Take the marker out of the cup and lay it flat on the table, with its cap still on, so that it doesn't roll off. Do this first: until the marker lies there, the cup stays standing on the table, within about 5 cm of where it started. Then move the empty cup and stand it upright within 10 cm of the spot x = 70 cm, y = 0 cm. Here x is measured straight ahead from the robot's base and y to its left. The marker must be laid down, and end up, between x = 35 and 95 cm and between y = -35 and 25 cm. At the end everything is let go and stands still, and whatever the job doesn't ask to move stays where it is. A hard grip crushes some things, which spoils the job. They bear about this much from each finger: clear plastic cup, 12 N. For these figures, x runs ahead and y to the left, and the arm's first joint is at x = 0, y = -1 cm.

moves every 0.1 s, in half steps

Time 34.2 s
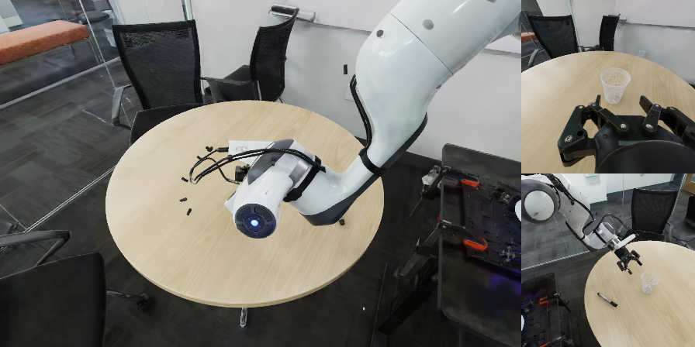C545 R505630389507547588600500492088e584513334

hold
hold
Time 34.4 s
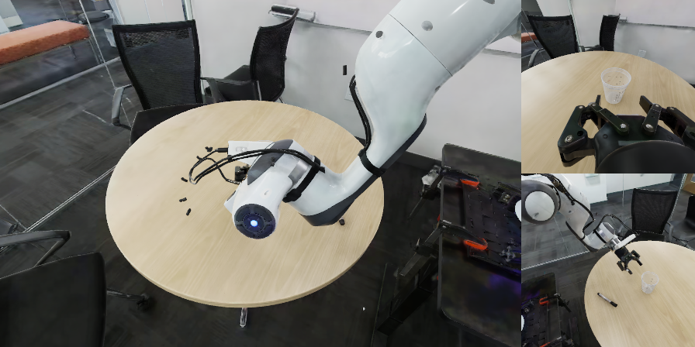C545 R505630389507547588600500492088e584513334

hold
hold
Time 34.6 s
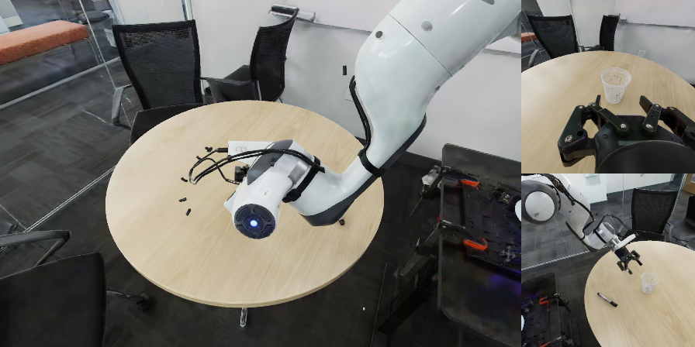C545 R505630389507547588600500492088e584513334

done
